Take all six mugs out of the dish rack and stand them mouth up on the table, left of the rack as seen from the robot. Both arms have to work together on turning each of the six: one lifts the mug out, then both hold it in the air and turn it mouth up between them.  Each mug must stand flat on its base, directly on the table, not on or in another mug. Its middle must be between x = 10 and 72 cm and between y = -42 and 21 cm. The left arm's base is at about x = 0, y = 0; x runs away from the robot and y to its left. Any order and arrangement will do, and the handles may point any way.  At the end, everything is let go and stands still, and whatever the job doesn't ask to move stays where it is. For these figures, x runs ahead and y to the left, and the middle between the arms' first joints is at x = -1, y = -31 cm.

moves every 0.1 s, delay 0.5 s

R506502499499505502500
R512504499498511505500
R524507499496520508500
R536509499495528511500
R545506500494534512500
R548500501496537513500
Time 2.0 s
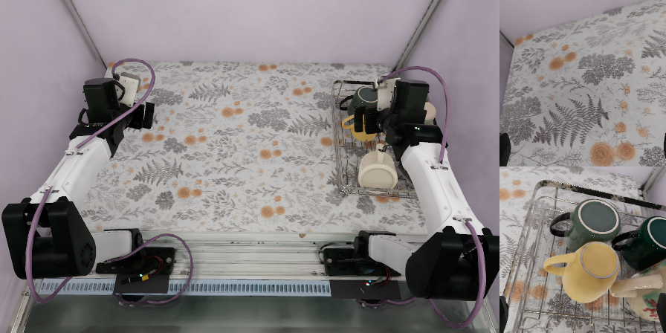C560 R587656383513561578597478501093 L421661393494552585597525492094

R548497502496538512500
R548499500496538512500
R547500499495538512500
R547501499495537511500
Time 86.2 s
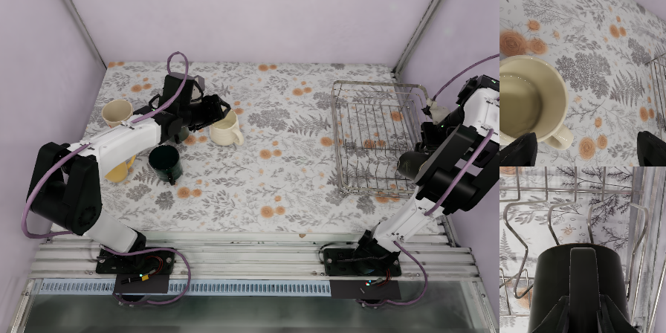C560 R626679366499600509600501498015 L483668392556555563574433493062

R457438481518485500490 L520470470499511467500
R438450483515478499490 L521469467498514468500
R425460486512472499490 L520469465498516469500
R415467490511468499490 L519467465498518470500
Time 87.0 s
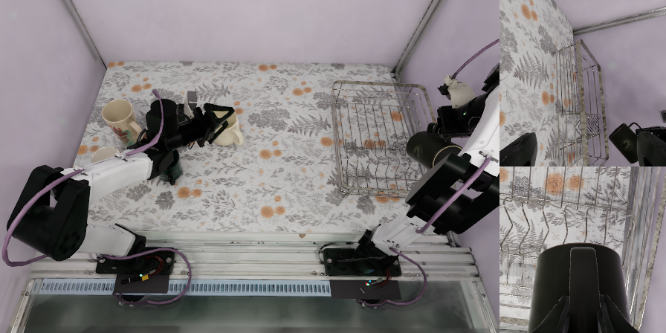C560 R614649362500594533599494514015 L490657378581515556523403492062

R420476490511469502490 L517483462494524480500
R422474491512470503490 L516490469494521485500
R423470493513471504490 L514498476493517490500
R422465496515471505490 L509503485494511494500
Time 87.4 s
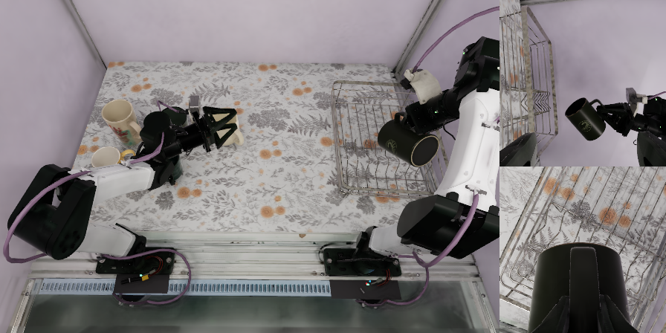C560 R589640361490590542588488546015 L495649369590492543496400492062

R422461498517471506490 L506503490495507497500
R422462500517470507490 L503503493496504499500
R422466502516470507490 L503506495496503500500
R424468503515471508490 L503508496496502501500
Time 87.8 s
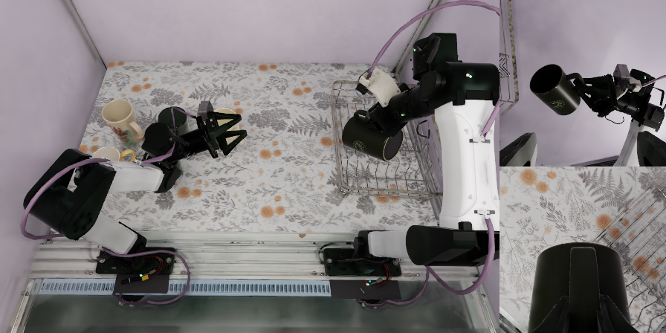C560 R563636358475588541565484574014 L500646361594479526478402499062

R425467502515471509490 L503508497496502502500
R436468502513476509490 L503510498496502502500
R445470501511480509490 L503510498495502502500
R464476501509487508490 L503510498495502502500
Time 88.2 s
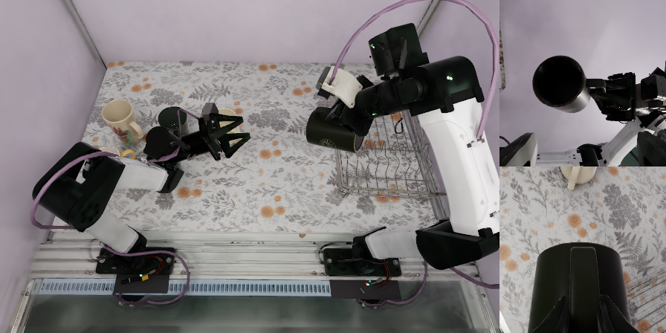C560 R540628355457581539538477590014 L500644360594475522474403501062

R478481500507492507490 L503510498495501502500
R488483500506495506490 L503510499496501502500
R490483500506496506490 L503510499496501502500
R490483500506496506490 L503510498496501502500
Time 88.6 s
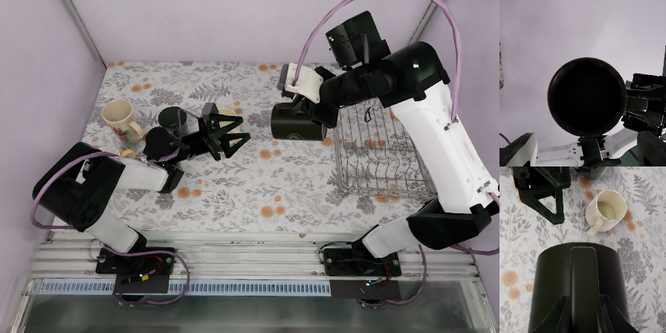C560 R521623355446577533516471594014 L500644359594475521474403500062

R490484500505496506490 L503510498496502502500
R490485500505497506490 L503510498496502502500
R490485500505497506490 L503510498496502502500
R490485500505497506490 L503510499496501502500
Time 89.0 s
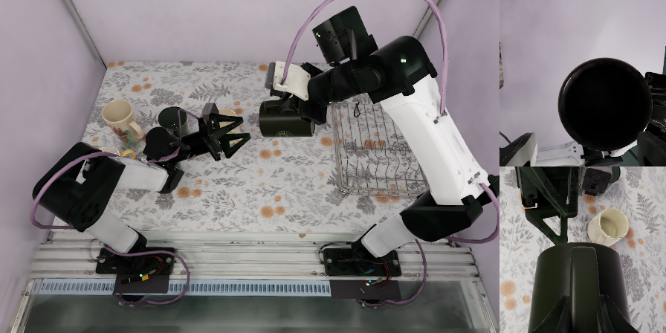C560 R518622355444577532512470595014 L500644359594475521474403501062

R490485500505497506490 L503510499495501502500
R490485500505497506490 L503510500495501502500
R491485500505497506490 L503510500496501502500
R493487501504498505490 L502509500496501502500
R496491501503498504490 L502509500496501502500
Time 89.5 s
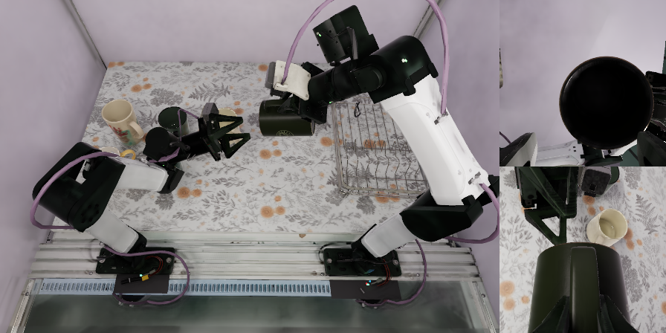C560 R517622355444576532512469594014 L500644359594475521474403501062

R498494500 L502508500496501502500
R499495500 L502508500496501502500
R500496500 L502508500496501502500
R500496500 L502508500496501502500
R500496500 L502508500496501502500
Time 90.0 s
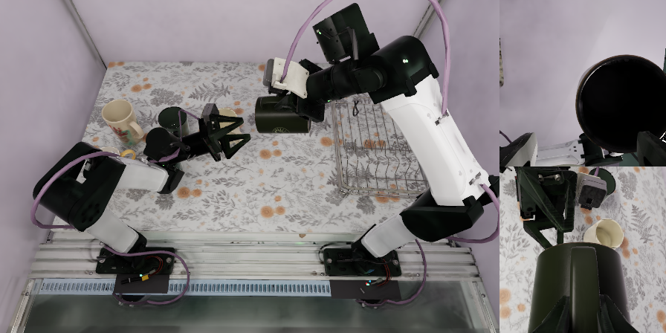C560 R515620355440573533511467594014 L500644359594475521474403501062

R500496500 L502508500496501502500
R500496500 L502508500497500502500
R500496500 L502506500
R500496500 L501504500
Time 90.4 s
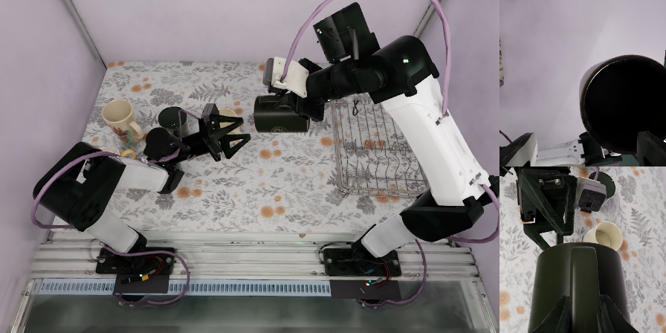C560 R515619355440573532511467594014 L500645359595475521474403502062

R501497500
R501497500
R501498500
R502498500
R502498500
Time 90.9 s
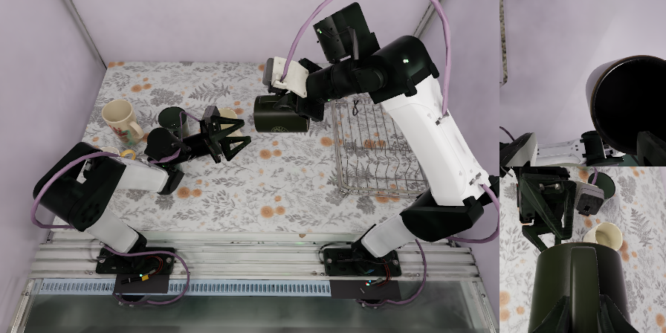C560 R515619355439573532510467594014 L501646358595477521476403505062

R502498499 L504500506500497502500
R502498500 L509500511499494505500
R502498500 L517493513501493505500
R502498500 L523479515505492503500
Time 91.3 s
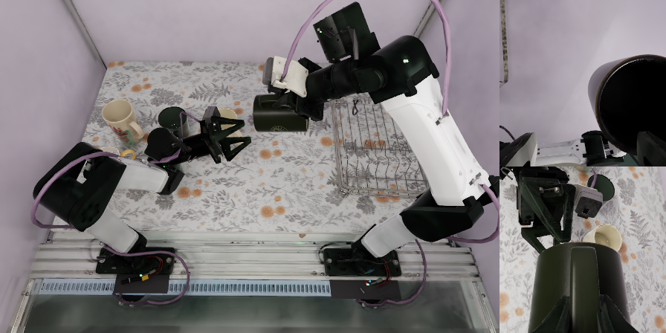C560 R515619355439572533510466594014 L501647358595477521476403505062

R502499500 L530467515508493500500
R502499500 L534466515508494498500
R502499500 L530472513507496497500
R502499500 L525479513505497498500
R502499500 L514486512504497498500
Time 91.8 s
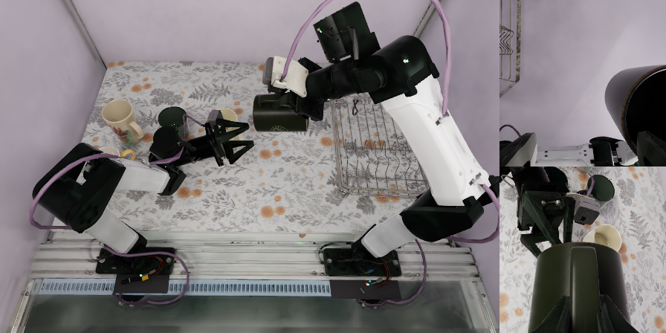C560 R515619355439572533510466594014 L505650359596484523482402509062

R502499500 L507486509504497498500
R500496500501500501490 L503489506504497499460
R497494501501500503490 L504494506503498501460
R495487502503499510490 L502500506503499509460
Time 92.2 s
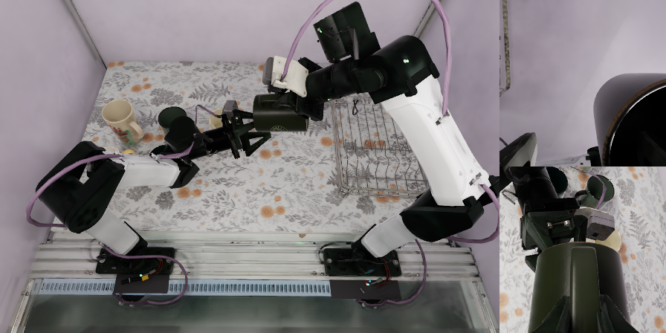C560 R515619355439572533510466594014 L515644361596482522481402505062

R492479503506498519490 L499514506499499518476
R495472501509497531490 L492512505500499530482
R497462498513495543490 L486510502501500539491
R501459499514496550490 L482502502504501546491
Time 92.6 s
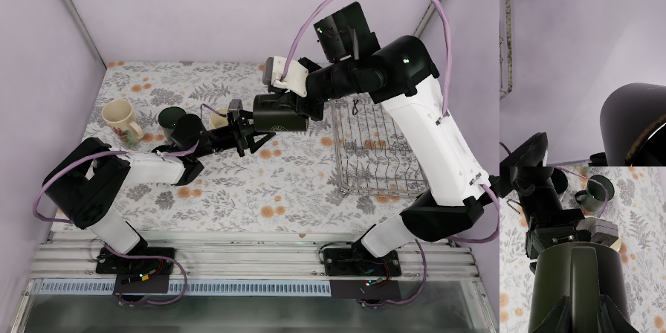C560 R515619355439573532510467594014 L517642362596481523480402503023

R501458499514495553490 L477498501505501549491
R502460501513496554490 L474489502507500550491
R503461501513496554490 L472479502509499551491
R505465500512497554490 L472471501511498551491
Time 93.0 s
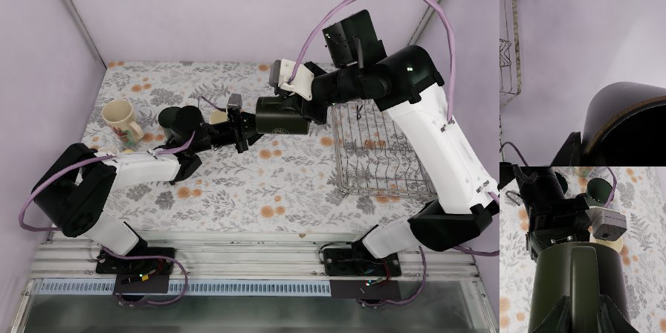C560 R518620354430563534516467593014 L516641362597496522496400499009

R510475500510498555490 L475469502513497551491
R512489500507498553490 L480476501511497548491
R512504500503497551490 L483484499509496545491
R508519504498497542490 L489493499507496535491
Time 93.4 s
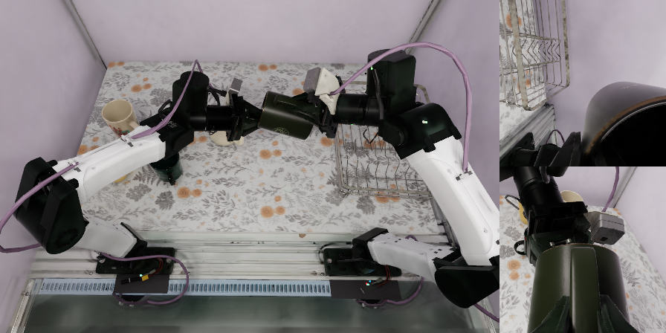C560 R522618354413528540531468589015 L513636363593530521532405492009

R505525506495498534490 L495494501506497526492
R502525505493497521536 L500494502505498513492
R497520505491497511536 L505487504506499502492
R499517501491496504532 L507482502507500496492
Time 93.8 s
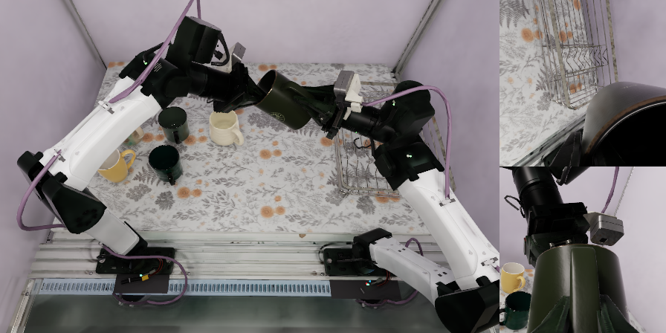C560 R524611354410485541544472585015 L509623365574562527567428481009

R504521499489497502500 L506474502509501493492
R515535501485499499500 L501475506510501493492
R525544503482501498500 L498480507511501494492
R534551520476509497500 L488494509512501499492
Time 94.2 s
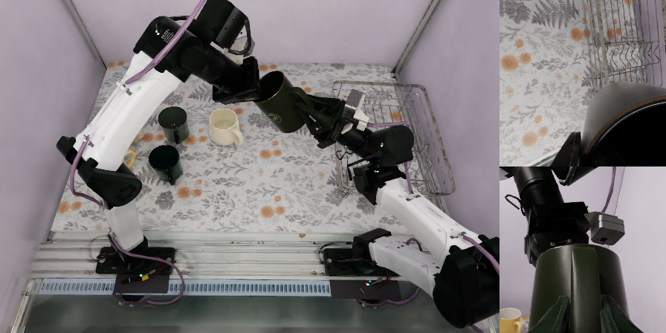C560 R525615354415463537546481586047 L509626365555578529583448483009

R536555535471515497500 L479506511513501503492
R535557554466523496500 L468512513514501506492
R536562567460529496500 L461514517516500507492
R537563574459532496500 L458518520517500508492
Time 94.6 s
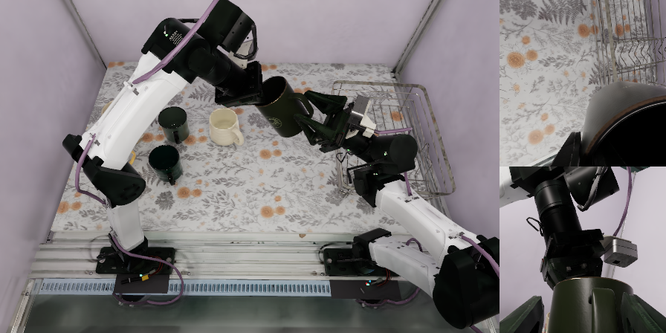C560 R529615349415460534545478587049 L509628365553580528585450482009

R541557576461536496500 L458523521517500510492
R544552574464537496500 L461526522516501511492
R544554572464538496500 L462528524516500511492
R538550563468532497500 L463530525515500511492
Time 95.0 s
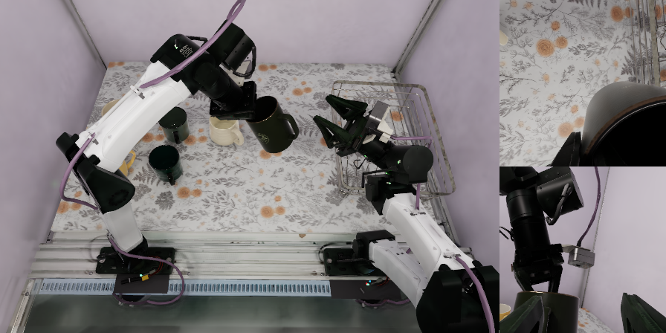C560 R539621355420467551558485580049 L500643365540588526591464481009

R531544553473526498500 L463531525515500511492
R523540537478518498500 L469527524514500509492
R517538525482513499500 L475525523514499507492
R512536515485509499500 L485517520513499502492
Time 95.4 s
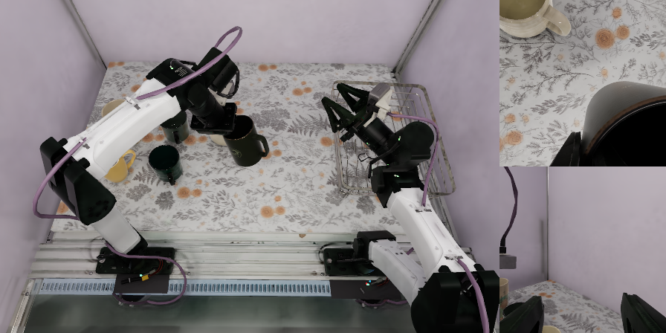C560 R548624372438481576577498563049 L485661366522593528596483479009

R510534512486507499500 L492513518512499499492
R509533511486506499500 L498503517511499496492
R508533511487506500500 L502497517511499495492
R508531511487506500500 L504494517511499495492
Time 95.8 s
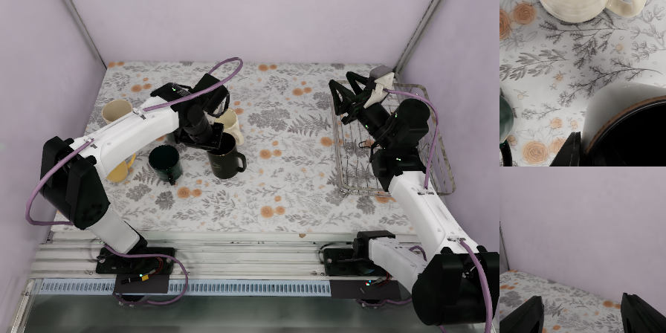C560 R554627383451492587587504549049 L473679367507596528598499478009

R508530510488506500500 L504496516510499495492
R508531510488506500500 L502497515509499496492
R508531510488505500500 L502500513508499496492
R507531510487505500500 L500505511506499498492
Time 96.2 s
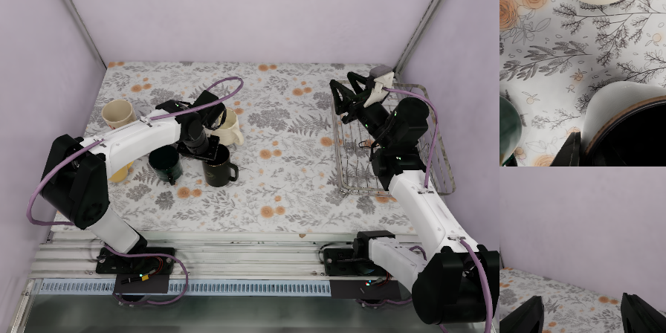C560 R554628383452493588588504548049 L470689367504596529597503478009

R507531510488505500500 L499509509505499499492
R506531510488505500500 L499509509504499499492
R507531510488505500500 L499508509503499500492
R507531510488505500500 L499508509
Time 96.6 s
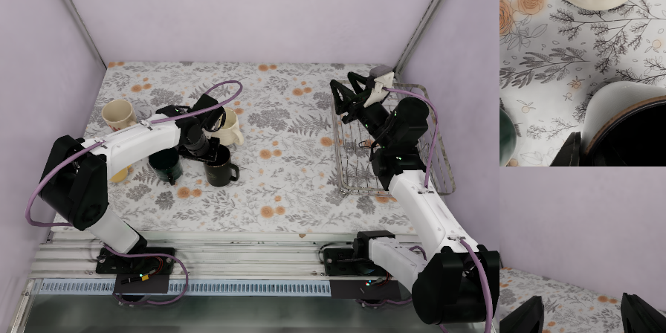C560 R555628383453493588588504548049 L471690368506595532597502478009

R507531510488505500500 L499508509
R507531510488505500500 L499508509
R507530510488505500500 L499508509
R507529509488505500500 L499508508
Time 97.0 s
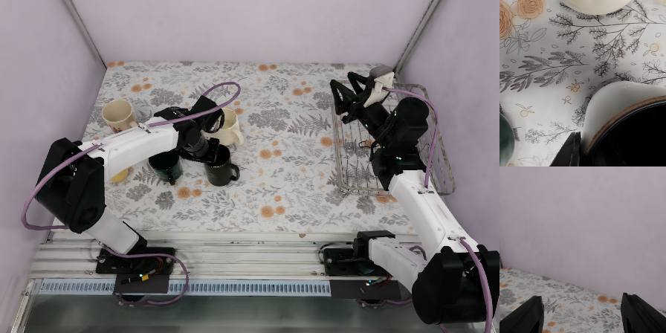C560 R555628383453493588588504548049 L471690368507594534597501477009

R505525506490504500500 L499508509
R504519504492503500500 L499508509
R503517503493502500500 L499508509
R502516503494502500500 L499508509
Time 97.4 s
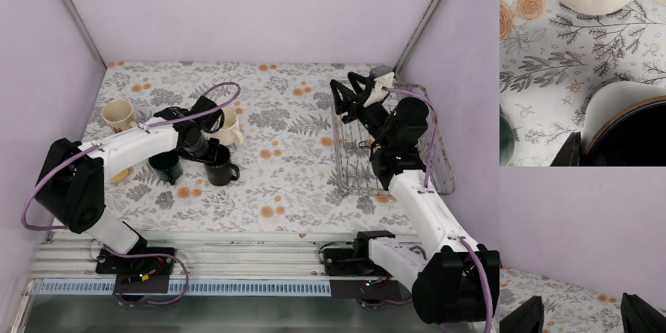C560 R555629384454495589588505546049 L471690368507594534597501477009

R502515503494501500500 L499508509
R502515503494501500500 L499508509
R502515502494501500500 L499508509
R501514502495501500500 L499508509
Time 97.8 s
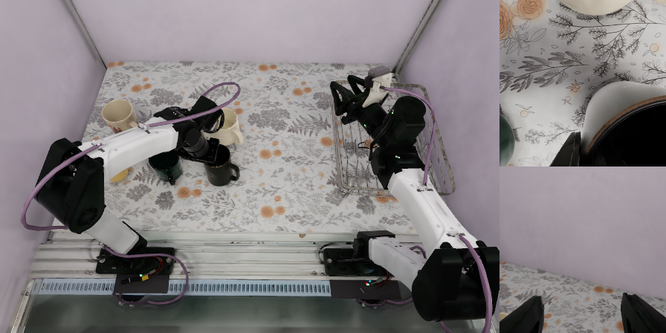C560 R556632385456498590589507544049 L471690368507594534597501477009

R501514502495501500500 L499508508
R501514502495501500500 L499508509
R502514502495501500500 L498508508
R502514502495501500500 L499508508
R502514502495501500500 L499508508
R501514502495501500500 L499508508
R501514502495501500500 L498508508
R501513502495501500500 L499508508
R502511502496501500500 L499508508
R501510501496501500500 L499508508
R501510501497501500500 L498508509502498500538
R501509501497501500500 L498508508502498500538
R501509501497501500500 L498507508502498500532
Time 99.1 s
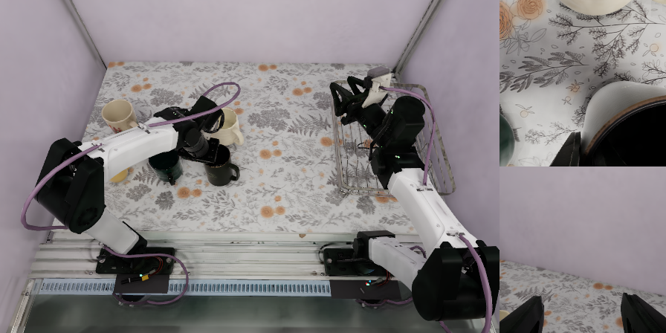C560 R556633385456500590590508544049 L471690368507594534597501477009

R501509501 L498501507
R501509501 L497498507503498500500
R501509501 L497498506
R501509501 L496499505
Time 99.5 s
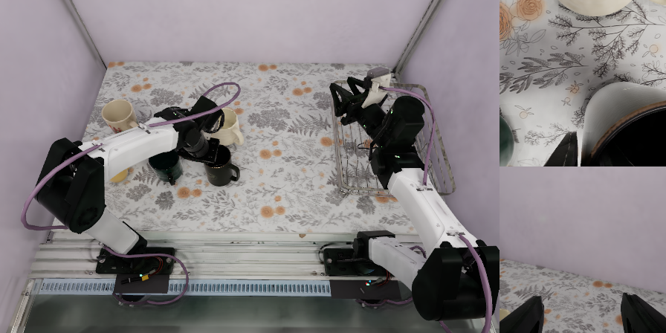C560 R556633385456500590590508543049 L471692368507594534597501477044

R501508501 L495499504
R500508501 L495500503501498501500
R500506500 L493496501500498502500
R500505500 L492492500499498503500
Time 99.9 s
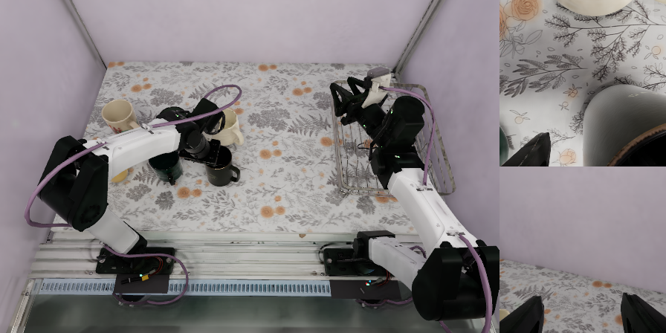C560 R556633385457500590590508543049 L471692369508594534597500477045

R500504500 L491482498498498503500
R500504499 L492471499498498503500
R500504499 L495458503
R500504499 L496451505502498500500
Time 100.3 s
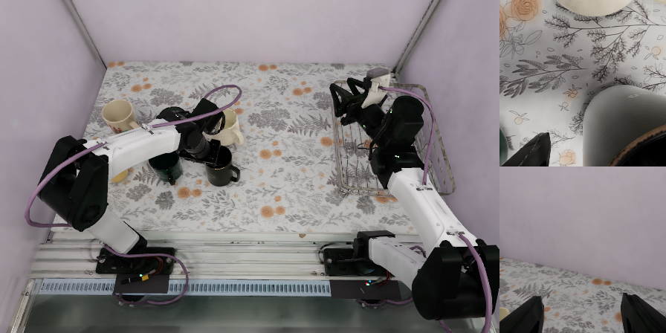C560 R556634386457502590590509543049 L471693369508594534597500477045

R500504499 L497453507504498499500
R500504499 L498456507505498498500
R500503499 L497466506505498499500
R500503500 L496474505504498499500
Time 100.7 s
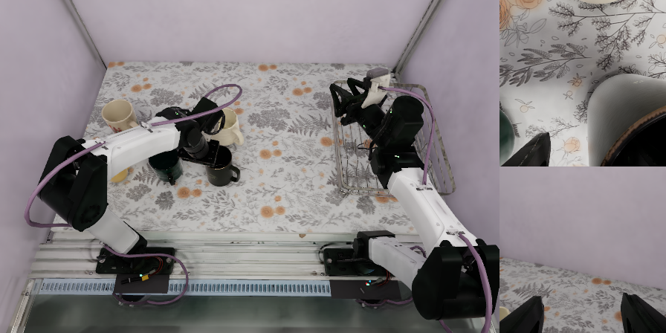C560 R557634386457502590590509543049 L470689368505595531597502477045

R500502500 L495482503503498500500
L495484504503498500500
L496483505504498499500
L497483506504498499500
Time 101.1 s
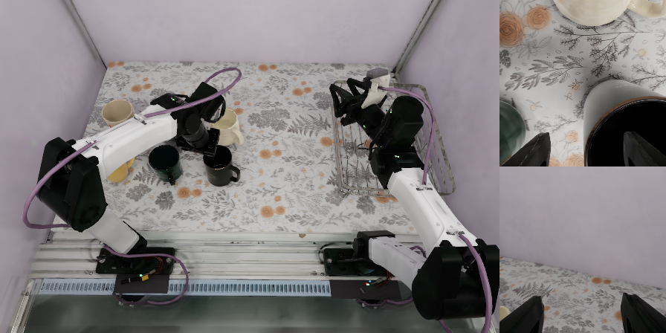C560 R557635386457502590590509543049 L472679370507594533597501477045

L497483506504498499500
L497483506505498499500
L497483507505498499500
L497483507505498499500
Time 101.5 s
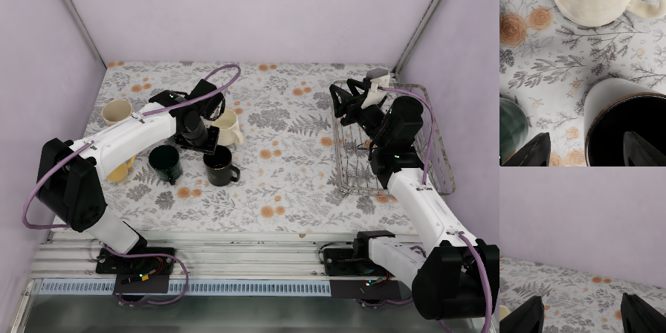C560 R557635386457502590590509543049 L471679369506595532597502477045

L497483507505498499500
L497483507505498499500
L497483507505498499500
L497485506504498499500
L497489504503499499500
L497495501
L498499500
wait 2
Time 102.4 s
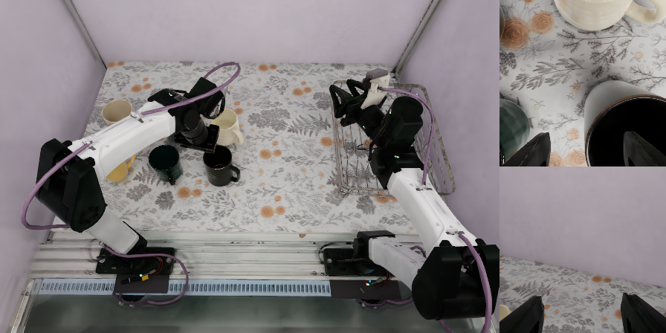C560 R557635386457503590590509543049 L471676370507594535598501478045

hold
hold
hold
hold
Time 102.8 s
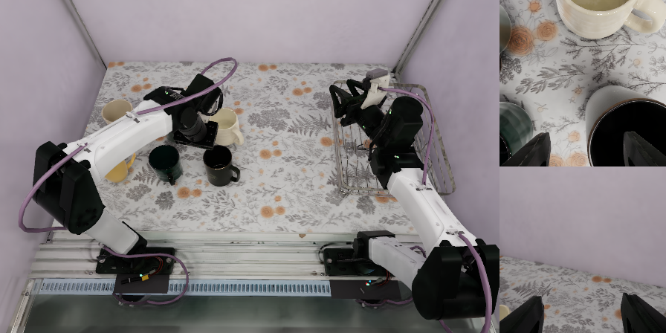C560 R557635386457503590590509543049 L471675370507593536598501478045

hold
hold
hold
hold
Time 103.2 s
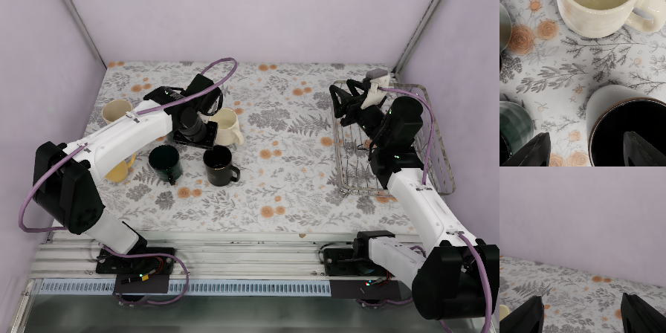C560 R557635386457503590590509542049 L471675370507593536598501479045

hold
hold
hold
hold
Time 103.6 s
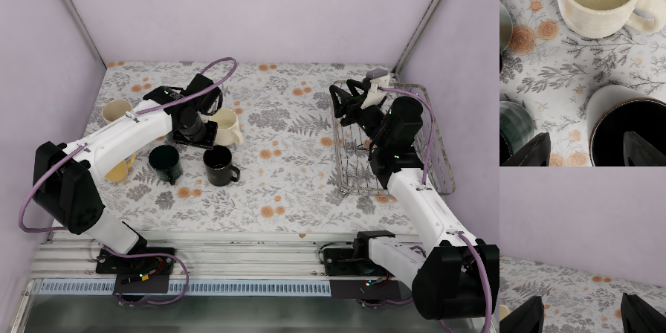C560 R557635386457503590590509542049 L471675370507593536598501479045

done
